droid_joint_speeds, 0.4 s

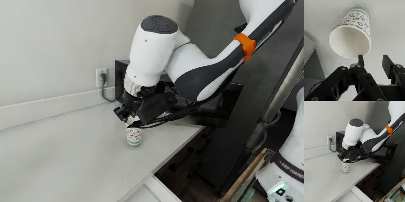R joints 32 9 15 -129 -47 144 71, 438 391 174, 45 -10 -89, -17 96 -20, 36. Camera 61 602 449, 70 -58 -42, -59 -80 12

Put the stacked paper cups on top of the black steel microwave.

[0.00, 0.00, 0.00, 0.00, 0.00, 0.00, 0.00, 0.59]
